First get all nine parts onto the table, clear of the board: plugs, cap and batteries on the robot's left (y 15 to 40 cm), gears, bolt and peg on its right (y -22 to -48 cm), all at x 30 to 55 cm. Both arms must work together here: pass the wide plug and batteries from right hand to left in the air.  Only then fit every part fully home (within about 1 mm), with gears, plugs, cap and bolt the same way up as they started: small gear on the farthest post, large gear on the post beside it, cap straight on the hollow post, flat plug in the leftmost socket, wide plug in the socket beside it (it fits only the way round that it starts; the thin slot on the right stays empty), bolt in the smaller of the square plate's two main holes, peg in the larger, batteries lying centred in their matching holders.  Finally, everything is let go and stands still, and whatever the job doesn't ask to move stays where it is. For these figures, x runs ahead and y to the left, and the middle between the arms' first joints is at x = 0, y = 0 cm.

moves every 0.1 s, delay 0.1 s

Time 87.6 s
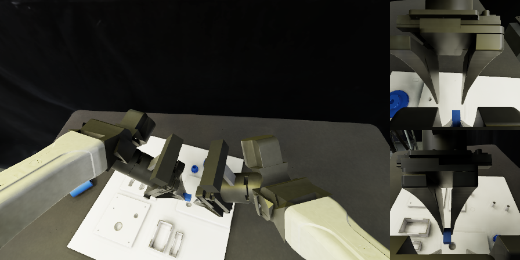C551 R497622293417550525529501596037 L490620293578559482477500403009

R502491509498513493500 L467492501500495499491
R499491516496517491500 L460492498500493499491
R497491520496519491500 L456492494500492499491
R497492519496517492500 L464492494500493499491
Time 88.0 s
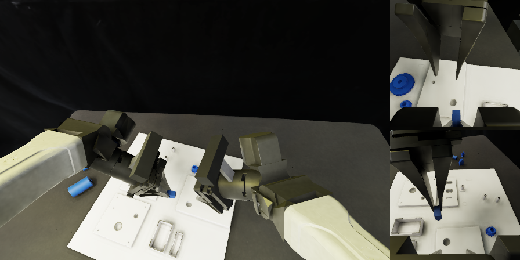C551 R497619298425556534541500591037 L478620294579560488485500401009

R500500517494518492500 L464492494500493499491
R502508515491519491500 L463493494500493499491
R502512513490518492500 L462495493500493499491
R501510513490518492500 L458495493500492499491
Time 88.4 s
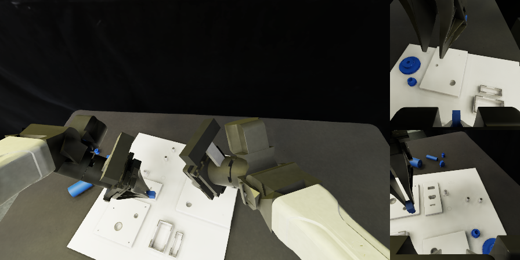C551 R497618305436562544555498583037 L466619294580560496495500400009

R502508513490519492500 L458495493500492499491
R502507513490518492500 L461494492500492499491
R501507512489518493500 L460494492500492499491
R501509511488518493500 L460494491500492499491
